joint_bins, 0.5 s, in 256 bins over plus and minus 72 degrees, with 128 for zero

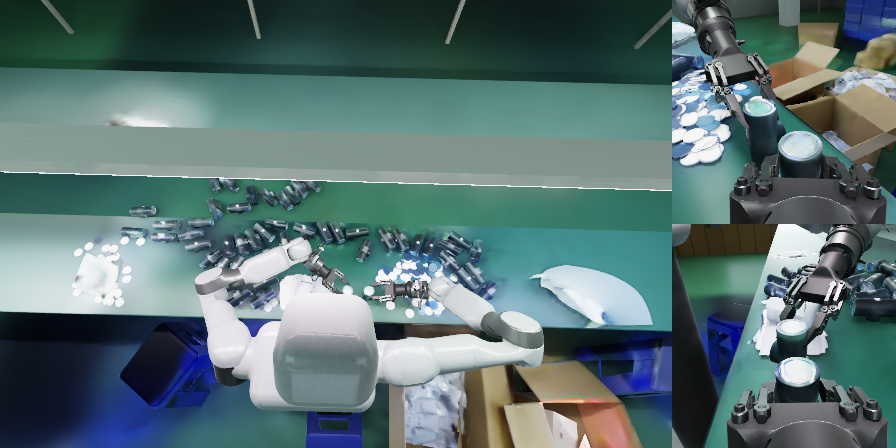R joints 34 7 -119 100 46 36 -43, 256 -197 90, 0 88 -47, 100 0 1, 47. L joints 15 -57 48 -90 -24 -1 62, 256 -99 90, -49 -74 -47, -83 55 0, 47. Camera 39 -47 1330, 40 0 -92, 3 -100 1

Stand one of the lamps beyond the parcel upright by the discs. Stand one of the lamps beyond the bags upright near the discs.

128 127 128 128 129 128 127 200 127 128 128 128 128 129 128 199
